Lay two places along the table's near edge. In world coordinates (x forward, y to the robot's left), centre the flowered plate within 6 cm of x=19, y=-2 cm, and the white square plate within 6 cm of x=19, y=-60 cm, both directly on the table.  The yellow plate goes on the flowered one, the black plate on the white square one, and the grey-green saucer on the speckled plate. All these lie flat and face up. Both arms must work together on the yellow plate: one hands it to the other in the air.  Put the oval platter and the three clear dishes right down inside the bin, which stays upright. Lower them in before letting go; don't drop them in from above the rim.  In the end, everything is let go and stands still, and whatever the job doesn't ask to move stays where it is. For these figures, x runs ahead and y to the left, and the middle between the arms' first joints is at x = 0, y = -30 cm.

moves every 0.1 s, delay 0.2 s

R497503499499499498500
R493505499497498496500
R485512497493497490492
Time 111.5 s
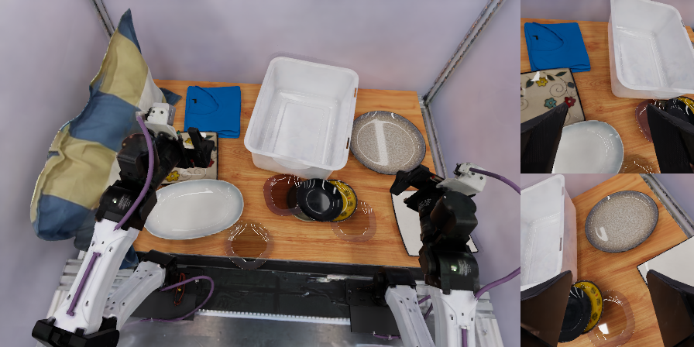C562 R593671340525528593590527467088 L459662361536527590593477470088

R480519495490496484492
R479524493487497479488
R485527491486501476493
R490529491486504474490
R491526491488504474494
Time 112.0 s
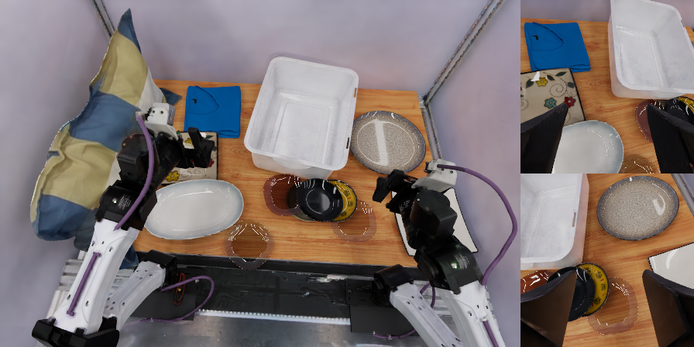C562 R580676340513535593597514481076 L459662361536527590593477470088

R491522491490504475490
R490518491491503476493
R488514492492502477489
R486512493493501478493
R484511493493500478490
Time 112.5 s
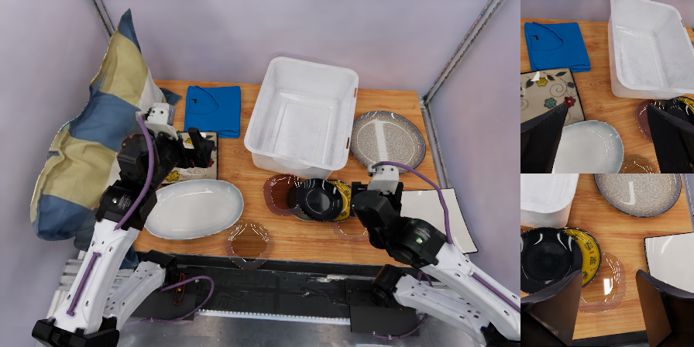C562 R569691336518549585597479491062 L459662361536527590593477470088

R483511493493498479494
R481511494493497479490
R481510495493497480493
R478510495493496479490
R477512495492495479494
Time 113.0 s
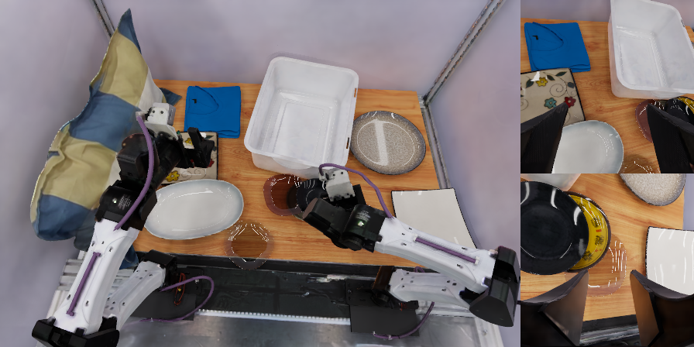C562 R558702333528558577587451505048 L459662361536527590593477470088

R476513494491494478490
R476514493489493479493
R475514492488493479489
R476513491488493479493
R485507493491494483495
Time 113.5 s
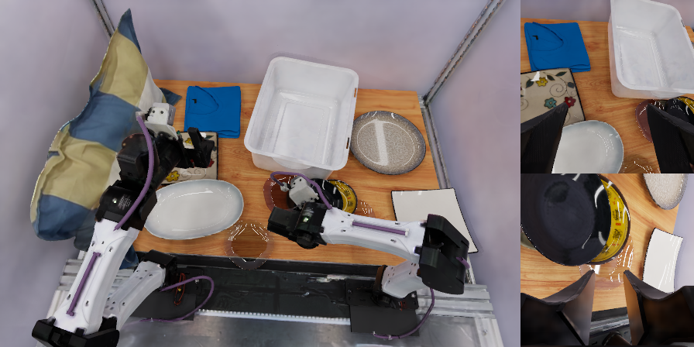C562 R546712332536560571571433521034 L459662361536527590593477470088

R489504494492494484494
R493501494492495485494
R491500495493495485495
R492501495493495486500
R498498496495496488500
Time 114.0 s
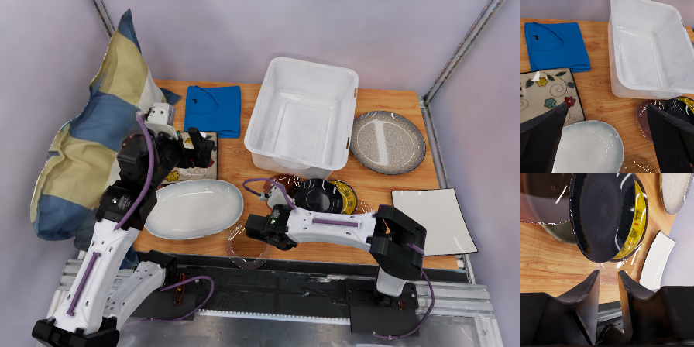C562 R538718330542562566558426533023 L459662361536527590593477470088

R500495497496496490500
R499493498498497492500
R498494498498496492500
R497496498498496492500
R497496498498496492500
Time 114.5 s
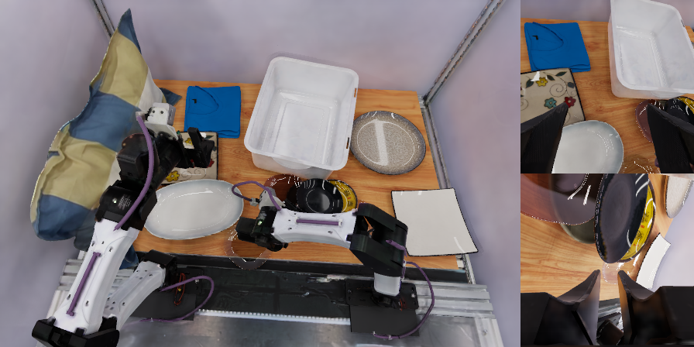C562 R534721329544563564551424540023 L459662361536527590593477470088

R498495499498497493500
R500493499499498494500
R503492499500498494500
R504491499500498494500
R504491499500498494500
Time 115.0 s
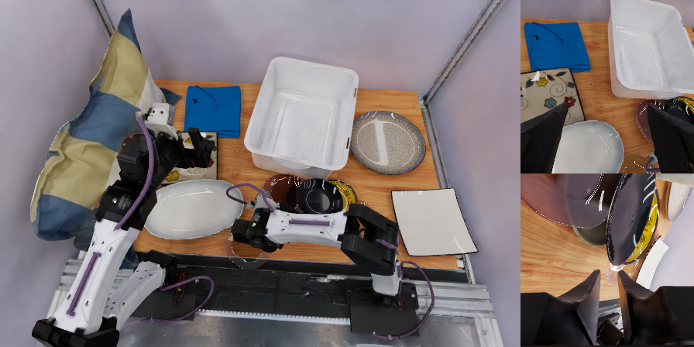C562 R532723329544563564548423543023 L459662361536527590593477470088

R504491499500498495500
R504491500500499495500
R504493501500499496500
R503495501
R502497501
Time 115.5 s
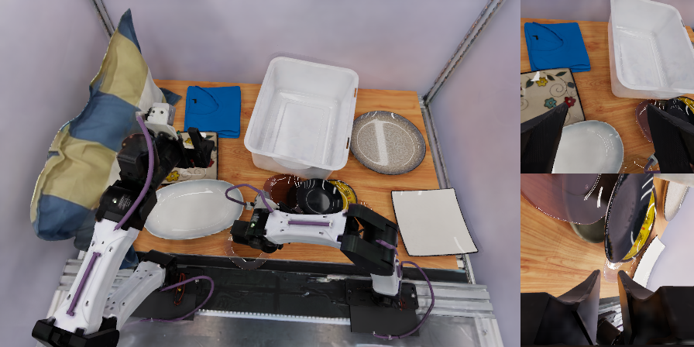C562 R532722328546562563545422544023 L459662361536527590593477470088

R501499502
R500499502
R499500502
hold
hold
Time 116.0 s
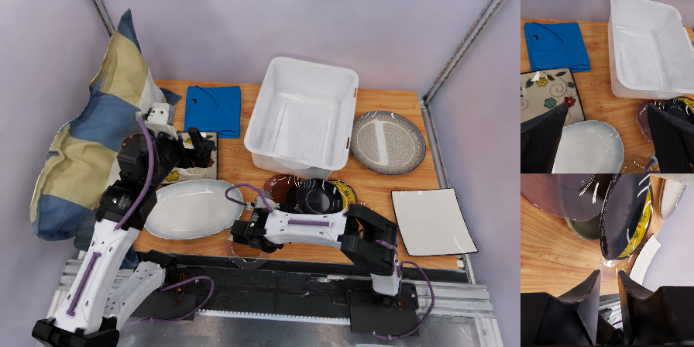C562 R533721328547562563543422545023 L459662361536527590593477470088

hold
hold
hold
R501504502
R502507504
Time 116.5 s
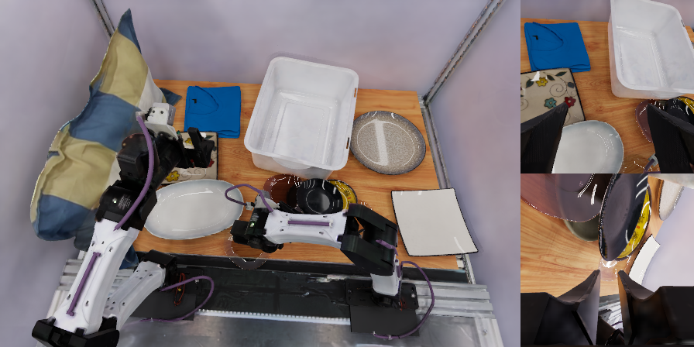C562 R533721328547561564543421544023 L459662361536527590593477470088

R504514507
R506520509
R510523511
R510522513
R509520515
R508518515
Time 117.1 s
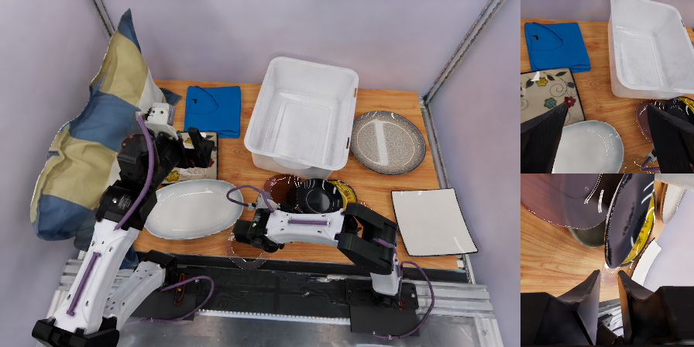C562 R534725330546561564542421545023 L459662361536527590593477470088

R508516514
R508514512
R505510508500500501477
R503507505500500501477
R502505503500500501487
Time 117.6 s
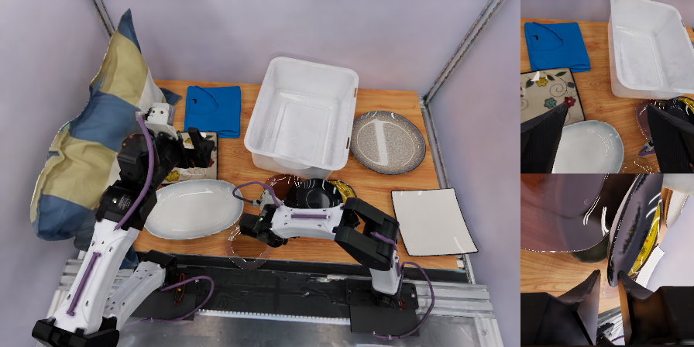C562 R537730334546561564542421545018 L459662361536527590593477470088

R502507501499501502495
R502507500499502502495
R503507500499502502495
R501499496499502503495
R499491493498502503495
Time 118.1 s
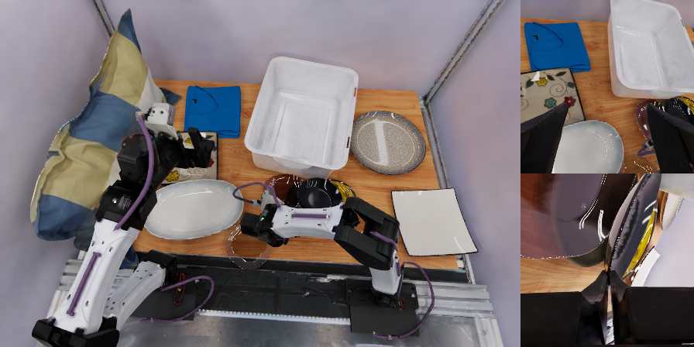C562 R538729335547559566540420544005 L459662361536527590593477470088

R496477484498502503496
R494464476498502503496
R494459469498502504496
R494460464498501504496
R500467472
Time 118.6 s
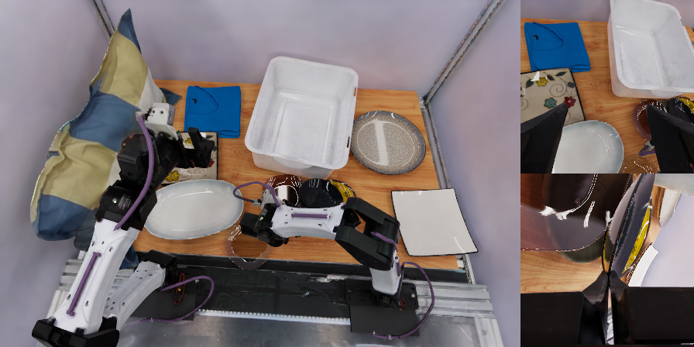C562 R538727334548559565540420544004 L459662361536527590593477470088

R504474482
R506479491
R504481494
R502481496
R501481496
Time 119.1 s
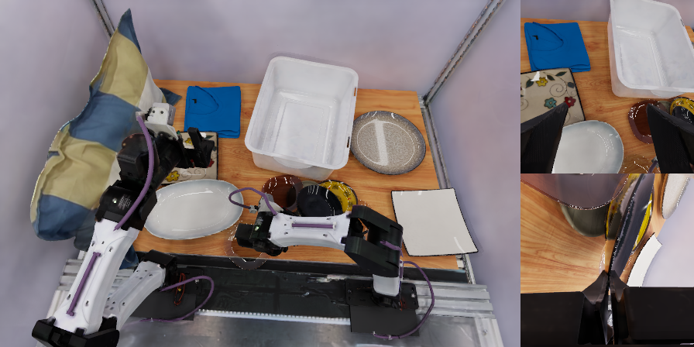C562 R536722327546562564543421545004 L459662361536527590593477470088

R502483497
R502487497
R503493498
R502498499
hold
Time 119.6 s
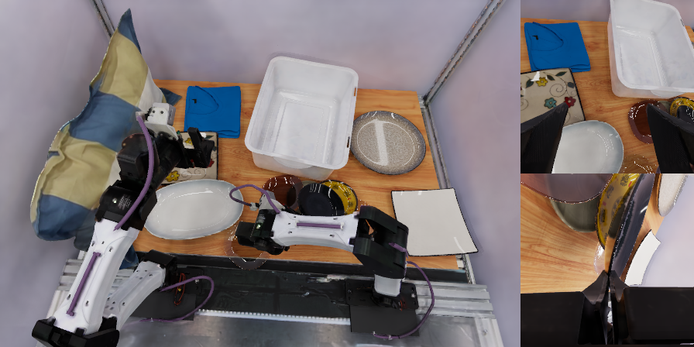C562 R536718326546562564544422544004 L459662361536527590593477470088

hold
R499502500
R499502500
R499502500
R499502501
R499502501
R499502501
R499502501
R499502501
R499502501
R499502501
R499502501
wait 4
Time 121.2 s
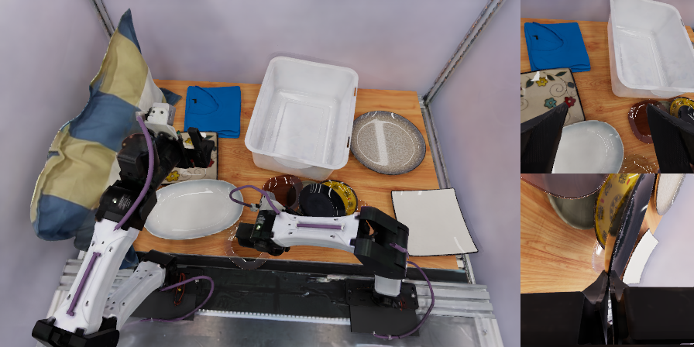C562 R537717326546562564543422544004 L459662361536527590593477470088

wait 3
R508500501500501500496 L500503498499501503500
R516500501500502499496 L500506495498501505500
R531501501500503499496 L500512491496502510493
R544501501499504499496 L500517487495503514493
R549497503500505500496 L498518486494503516495
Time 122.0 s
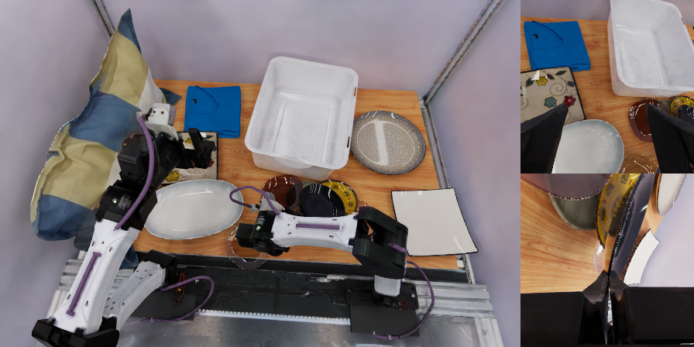C562 R537719325547561564543421545004 L459663360536528589593477470087

R548495504500506502496 L496518485494503518494
R546497503501505502496 L495517485494503519495
R548500503500505500496 L494516484495503520500
R535500502501503500496 L494509488497502515500
R535500503501503500496 L493508489497502515494
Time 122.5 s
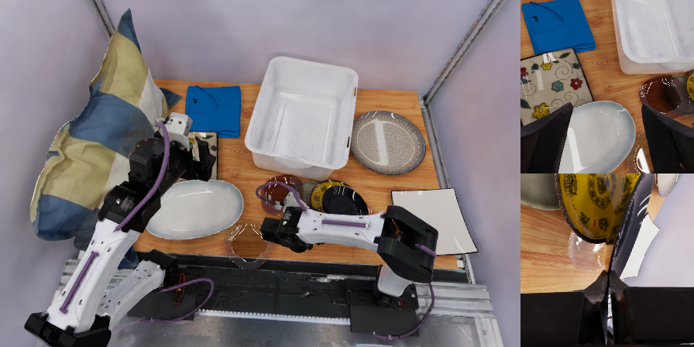C562 R555719325553562559544421543004 L461671355535542584593491465076

R537500504501503500496 L493508489497502516494
R547501504501504499496 L494510487496503518500
R538498504501503499496 L494506490497502515500
R536498504502503499496 L492506490497501515494
R537500505502503499496 L492505489498501515494
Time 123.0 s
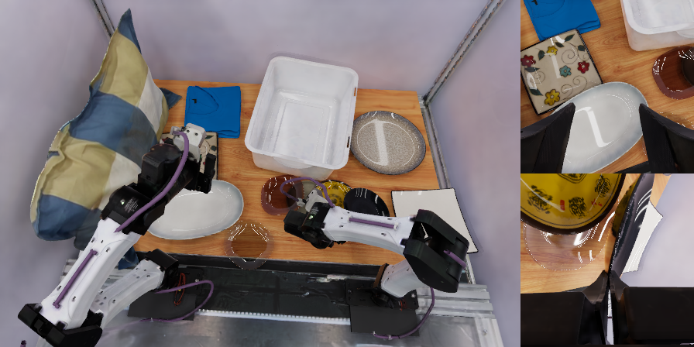C562 R570720325557563553547422541004 L461677351531553579592505460071

R547502504501505498496 L494507487497502517500
R537500503501503498496 L493503491498501514500
R535499504502502498496 L491505491497501515494
R535500506502502498496 L490506490497501516494
R545502505501504497496 L492508488497502517500
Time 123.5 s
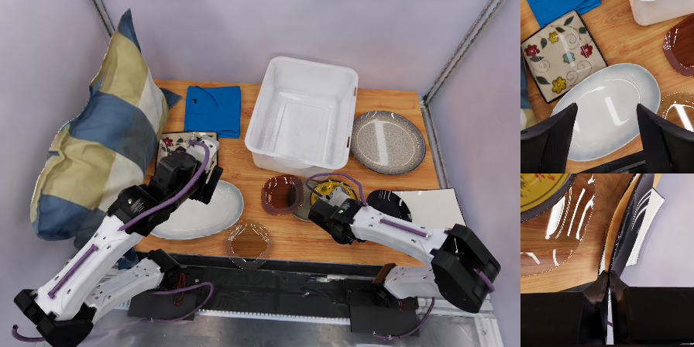C562 R585720325561563548550422538004 L461683346525562575588518456065

R536500504501503497496 L493503490498502514500
R534500506501502497496 L491505491498501514495
R534501508501502497496 L490507490497500516495
R543503507501504497496 L492510487496502518500
R533501506502503498496 L492508490497501515500
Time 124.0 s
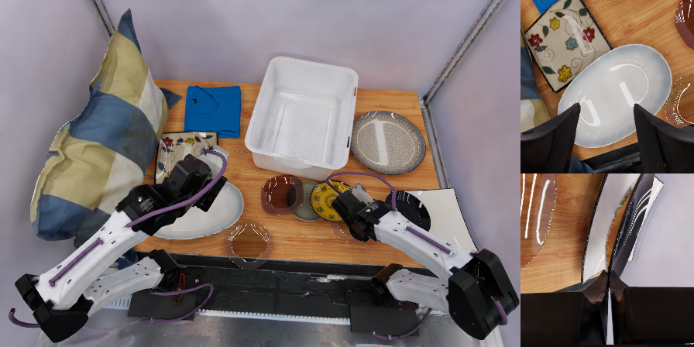C562 R599720325565563543552422535004 L460687342518569570582529451057

R530503508502501498496 L490509490497500515494
R531505511502501499496 L489510489497499516494
R537508510502503500496 L491514486495500518495
R529515510 L490520483493500522494
R514521514504497501496 L487523480493500524494
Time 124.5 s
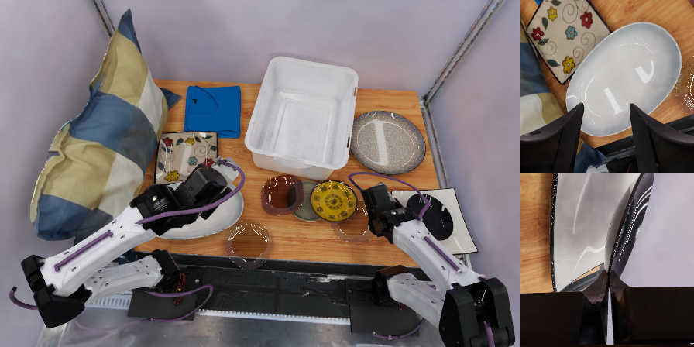C562 R615721324572561534552421531004 L461692338509574566572541444050

R503525516505494502496 L486525478492501527491
R498526515505495502496 L484527477492501529494
R497522514507497503496 L483527477492501530491
R497519513508498503496 L482526477493501530494
R497515511508499503496 L482524477493502529490
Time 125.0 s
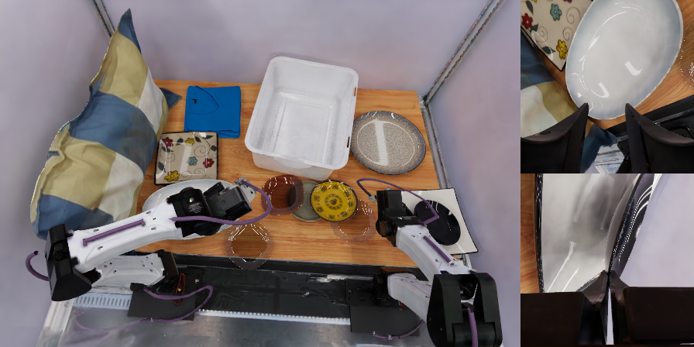C562 R621729324573561530551421534004 L462702331492581557554552434038

R498512510508499503496 L482522478494502529494
R497511507506499504514 L483522478494503529491
R496510505505498504511 L484522477494504529494
R496509504504498505510 L486522478496506522495
R497507504504498504500 L487521478499508515500
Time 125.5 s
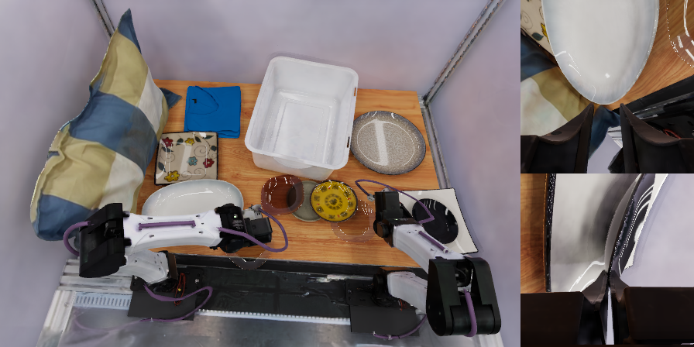C562 R621732326574559533550420532009 L461715322469581551531559425025

R497506504504498504500 L489511485500505508500
R497506504504499504500 L492504492501502504500
R496504503503499503500 L494498498
R496500503503500502500 L493497499501498503500
R495496500 L492496499500498504500
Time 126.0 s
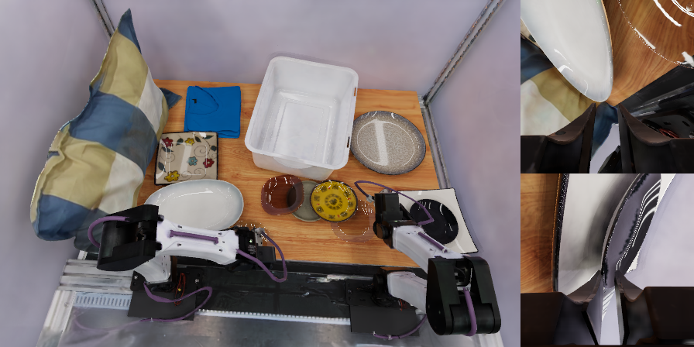C562 R621734326572560534552420532015 L460722316464577553515560422023

R492493498 L491495499500499504500
R491490495 L491495499500499505500
R489487494 L491495499500499505500
R490484494 L492496499500499504500
R491481494 L495497500500500503500
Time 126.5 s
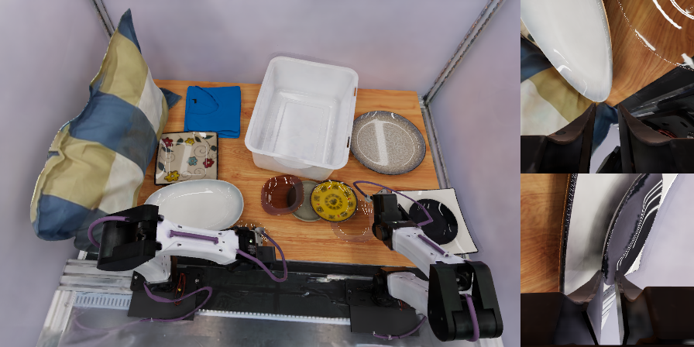C562 R618734326570561536553421531015 L460722316463577552516561422023

R493479493501503498500 L497498500
R494478491500503498500
R496470491500503498500
R497465492500503497500
R499464493500503497500
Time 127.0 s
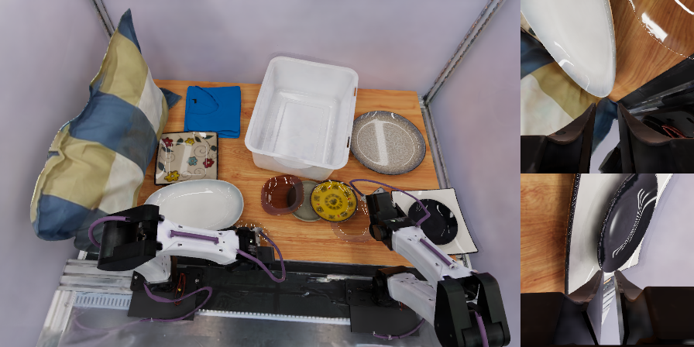C562 R614729325569562537554422531015 L458721316460576552514561422023

R500468492499503496500
R501474491498503496500
R501477491498502496500
R502479493499502496500
R502479495500502497500
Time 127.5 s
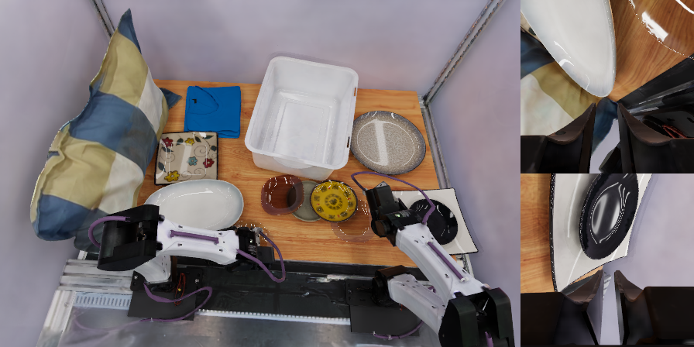C562 R612720324569562537555422530015 L458721316460576552514561422023

R502480496500502497500
R501480497500501497500
R501480497500501497500
R501482497501501497500
R501485497501501497500
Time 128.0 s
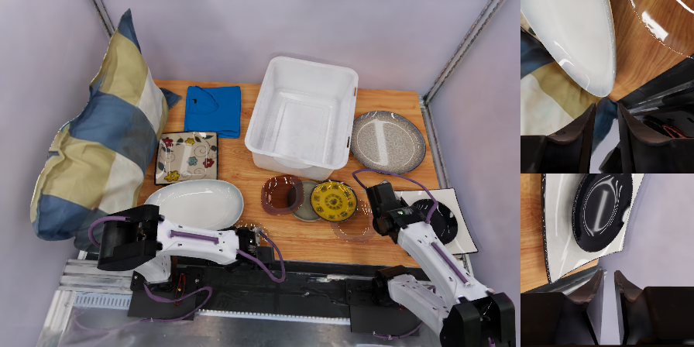C562 R612716323569563535555422530015 L458721316460576552514561422023

R502488497501501497500
R502489498501501497500
R502489499501501497500
R502489499501501497500
R501490499502501497500
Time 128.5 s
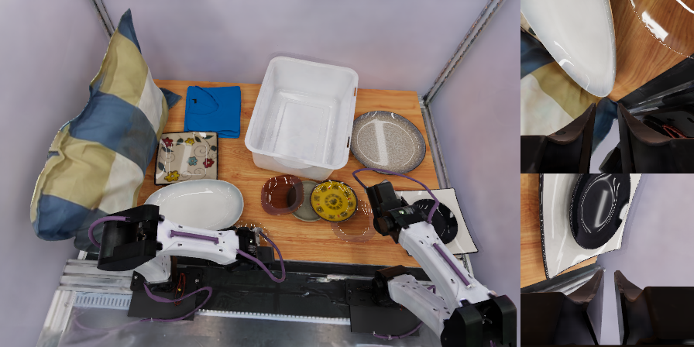C562 R612715323569563535555422531015 L458721316460576552514561422023

R501493499
R501497499
hold
hold
hold
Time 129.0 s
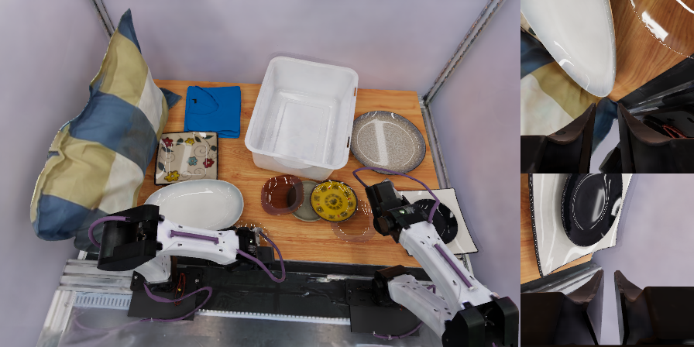C562 R612712322571560536553420529015 L458721316460576552514561422023

hold
L500502501
L500503502
L499507503
L499510505500501500500
L497513506500502500500
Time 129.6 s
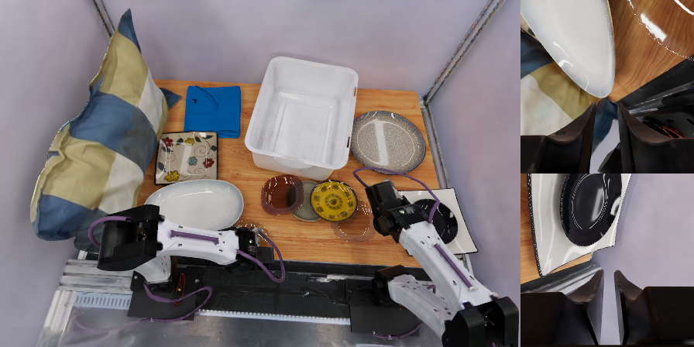C562 R613712322572560536553420529015 L458722316461576552515561422023

L497516508500503500500
L498517508500503500500
L499517509500503499500
L500516510
L499515511
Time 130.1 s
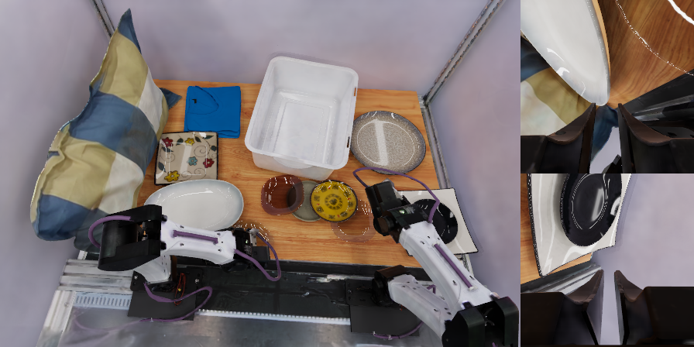C562 R613712322572560536553420529015 L456726318461576553513561422023

L499514511
L499513512
L498513511
L498513511
L498513511
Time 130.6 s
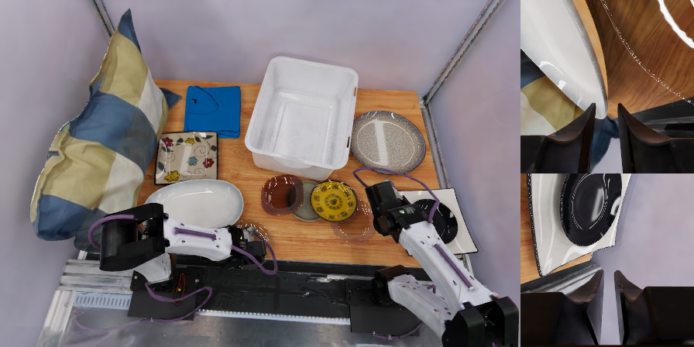C562 R613712322572560536553420529015 L454731321463576553513561422023

L498513511
L499510509
L500508508
L502505506501502500478
L501504504501501501478
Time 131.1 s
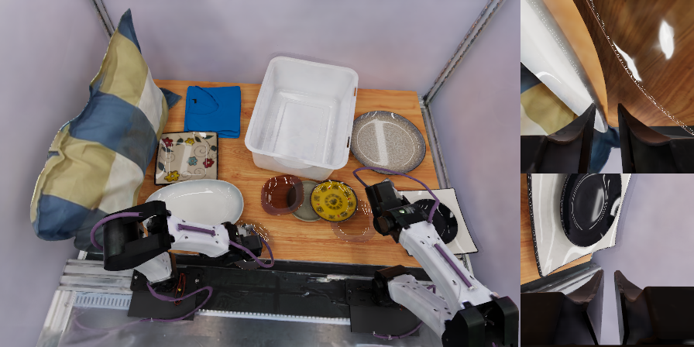C562 R613712323572560536553420529015 L452735324463576553513561422023

L501502503500501501487
L501504500
L501504499
L501504499
L501502499
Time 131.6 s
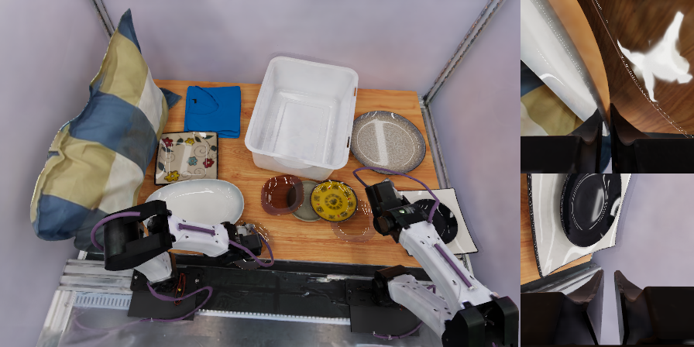C562 R612712323572560536553420529015 L452736325463575555513563423004

L501499499
L501493499
L501486499
L501478499
L501470499498502501497
L501464499499504501497
